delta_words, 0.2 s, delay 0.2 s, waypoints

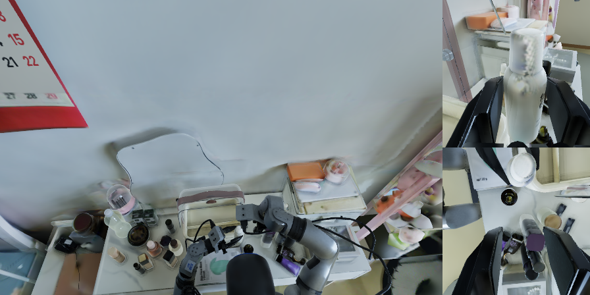R 107 796 318, -22 97 2, 3 -2 100, 35. L 50 865 320, 91 4 42, 42 1 -91, 34. Camera 1107, -1 76 65, 100 1 0

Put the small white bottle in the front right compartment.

R right 38 down 3 away 24 cw 13 tipleft 6 open 2 L left 8 up 1 away 42 tipnear 1 ccw 14 close 34
